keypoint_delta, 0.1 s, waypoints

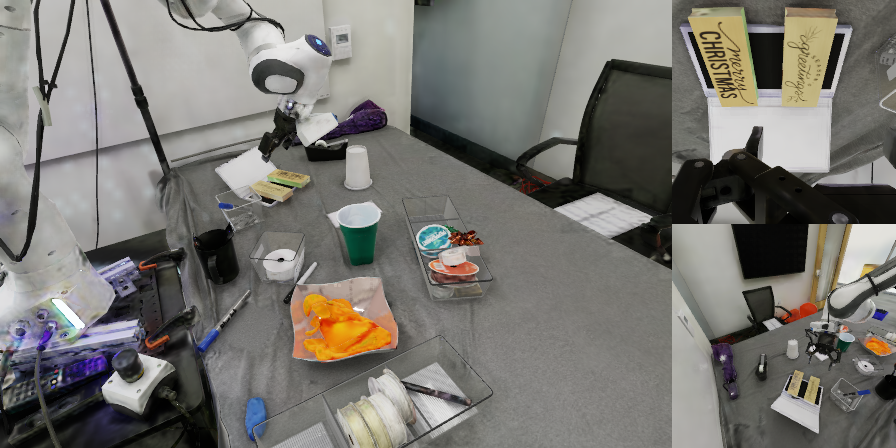R -204 435 1003, -45 85 29, -55 0 -84, 84. Camera 588, -4 56 83, 100 8 0

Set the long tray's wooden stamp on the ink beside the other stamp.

done
